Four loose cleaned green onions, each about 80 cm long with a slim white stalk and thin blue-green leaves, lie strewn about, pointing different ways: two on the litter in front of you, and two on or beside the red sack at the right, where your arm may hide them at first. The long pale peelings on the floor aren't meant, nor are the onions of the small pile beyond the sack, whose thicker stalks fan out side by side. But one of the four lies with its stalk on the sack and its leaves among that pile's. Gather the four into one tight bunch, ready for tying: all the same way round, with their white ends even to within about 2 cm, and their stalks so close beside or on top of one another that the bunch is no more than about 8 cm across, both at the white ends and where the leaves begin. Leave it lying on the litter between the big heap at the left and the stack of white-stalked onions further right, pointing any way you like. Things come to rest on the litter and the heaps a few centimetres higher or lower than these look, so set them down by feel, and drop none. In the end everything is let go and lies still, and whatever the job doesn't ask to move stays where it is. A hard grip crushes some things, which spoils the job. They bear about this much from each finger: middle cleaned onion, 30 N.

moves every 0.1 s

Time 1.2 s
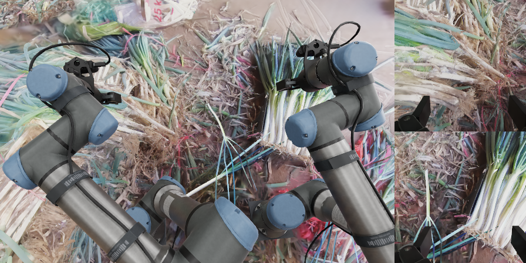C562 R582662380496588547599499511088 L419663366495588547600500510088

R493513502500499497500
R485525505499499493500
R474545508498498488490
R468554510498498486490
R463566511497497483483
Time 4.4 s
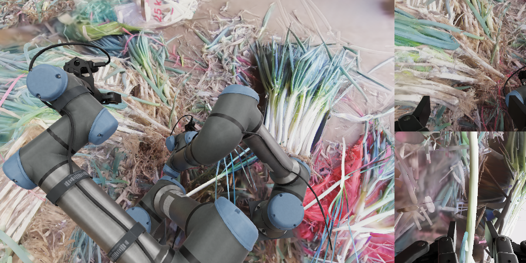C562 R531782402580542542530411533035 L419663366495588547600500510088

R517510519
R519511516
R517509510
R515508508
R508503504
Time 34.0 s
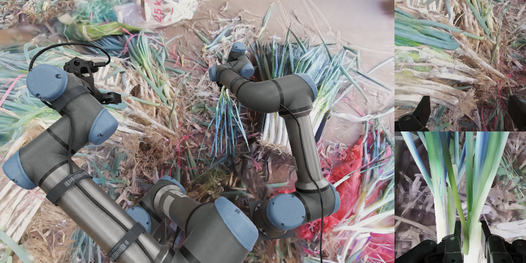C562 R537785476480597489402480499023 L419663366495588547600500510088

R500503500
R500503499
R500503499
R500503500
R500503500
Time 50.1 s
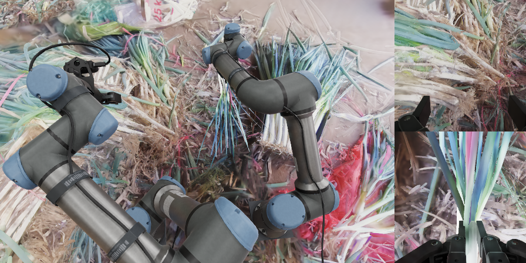C562 R542761471501598480400500493014 L419663366495588547600500510088

R495545505
R501542500
R501541499
R501533499
R501526499
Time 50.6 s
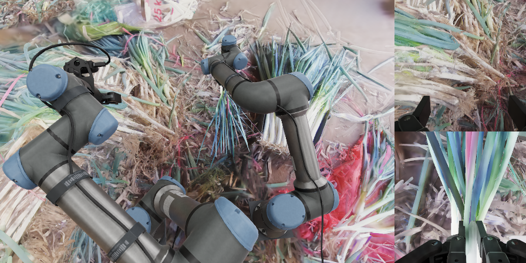C562 R541778472501598480400500493014 L419663366495588547600500510088

R501514499
R501507499
R501502499
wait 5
R500502500500501500490
R500503500
R500503500500502500490
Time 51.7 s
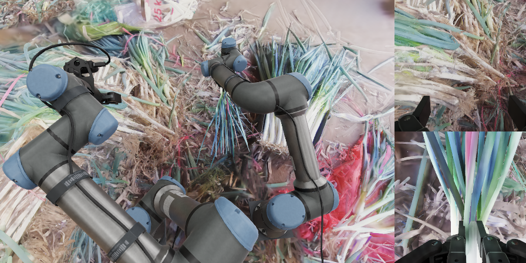C562 R541781472502598480400500494014 L419663366495588547600500510088

R501503500499502500490
R501503500499503500490
R501503500
R500502500500502500490
R500502500
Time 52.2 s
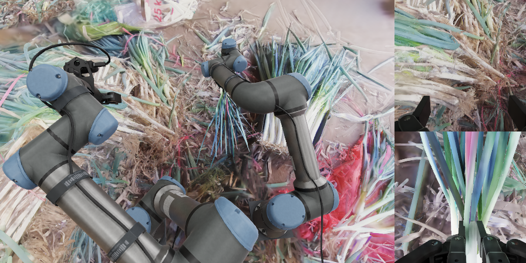C562 R541782471501598480400501497014 L419663366495588547600500510088

R500503500
R500503500500501500490
R500503500
R500502500
R500503500
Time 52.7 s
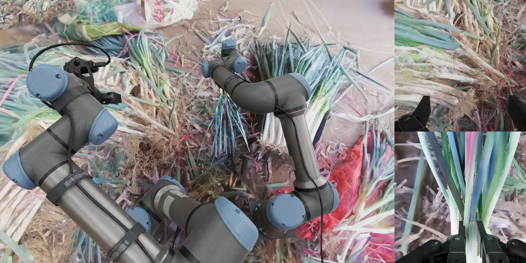C562 R541783472501598480400501498014 L419663366495588547600500510088

R500503500
R500503500
R500502500
R500502500
R500502500
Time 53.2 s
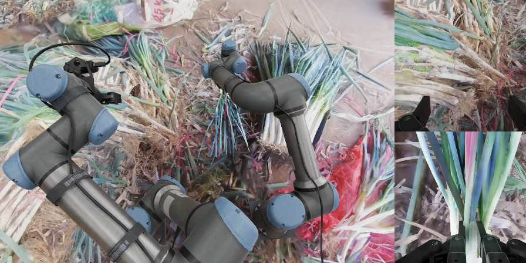C562 R541784472501598480400501498014 L419663366495588547600500510088

R500503500
R500503500
R500500500
R500500500
hold
hold
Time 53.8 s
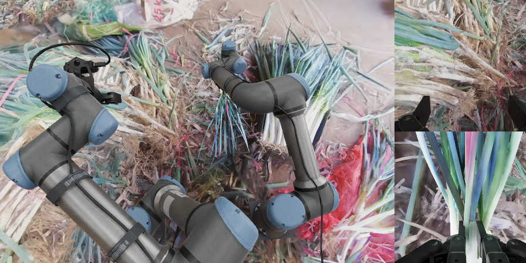C562 R541785472501598479400501498014 L419663366495588547600500510088

R500499500500500500514
R500498500500500500512
R500498500500500500512
R500498500500500500506
hold
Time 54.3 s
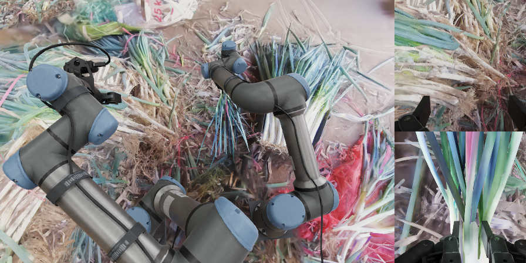C562 R541785471501598479400501498026 L419663366495588547600500510088

hold
hold
hold
hold
R500487500501500500500
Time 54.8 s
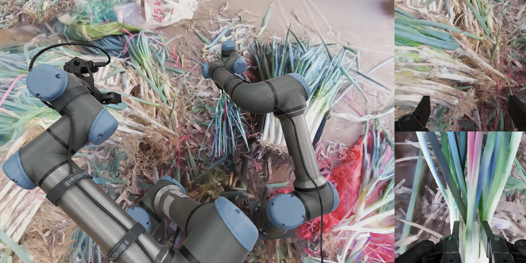C562 R541784471501598479400501498026 L419663366495588547600500510088

R500474500502500500500
R500455501504500500500
R499445502505500500500
R499435503505500500505
R499432504505500500505
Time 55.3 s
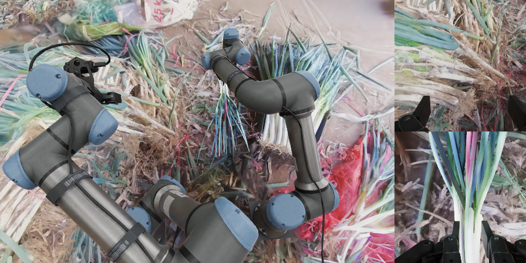C562 R541762472501599486400500498028 L419663366495588547600500510088

R499431507506500500510
R498430508506500500506
R498430509506499500511
R498430510506499500507
R499434510506499500511
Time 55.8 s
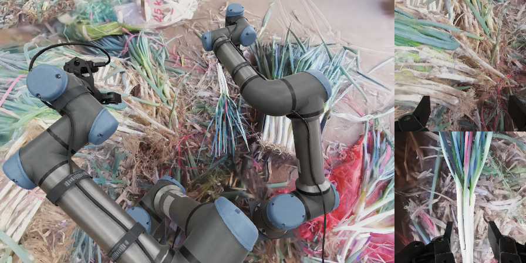C562 R541730476500600495400500498042 L419663366495588547600500510088

R499438509505500500506
R499451507504500500508
R499461506503500500500
R499481503
R499491501
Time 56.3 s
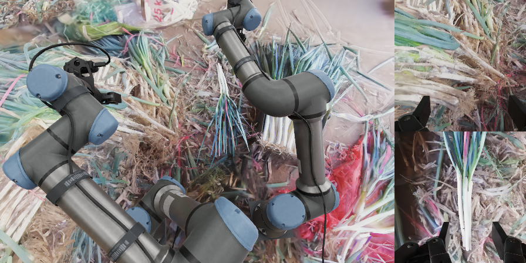C562 R541712479500600500400500498050 L419663366495588547600500510088

hold
hold
hold
hold
hold
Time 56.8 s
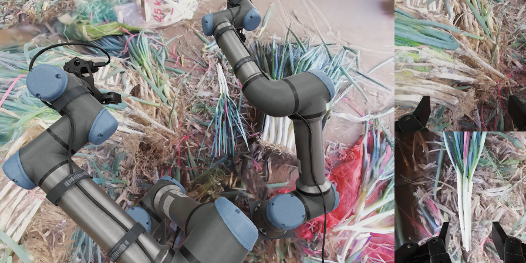C562 R540712479500600500400500498050 L419663366495588547600500510088

hold
hold
hold
hold
hold
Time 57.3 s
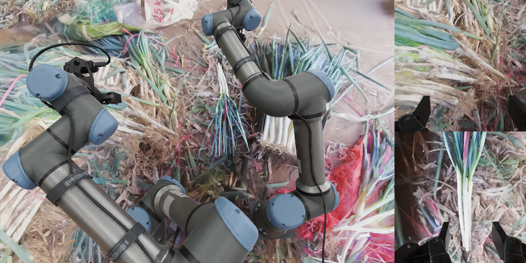C562 R540712479500600500400500498050 L419663366495588547600500510088

hold
hold
hold
hold
hold
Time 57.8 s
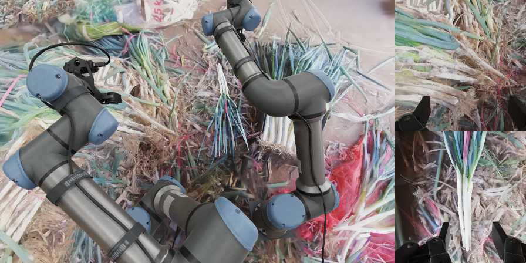C562 R540712479500600500400500498050 L419663366495588547600500510088

done
